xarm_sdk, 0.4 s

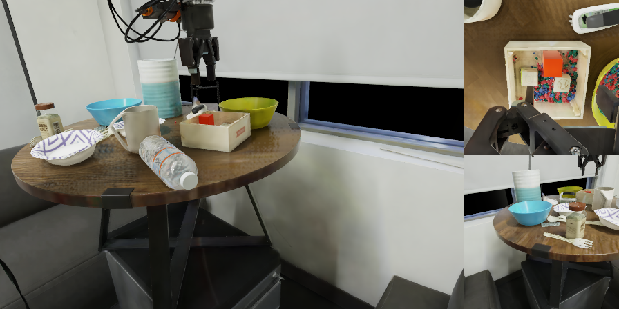R 626 -111 153, 2 -2 -100, 98 19 1, 70. Camera 93 -595 238, 74 56 -37, 59 -81 -5
arm.set_servo_cartesian([626.5, -110.7, 152.6, 179.2, 1.1, 101.0])
arm.set_gripper_position(679)

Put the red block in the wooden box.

arm.set_servo_cartesian([624.2, -108.8, 152.3, 180.2, 0.2, 101.6])
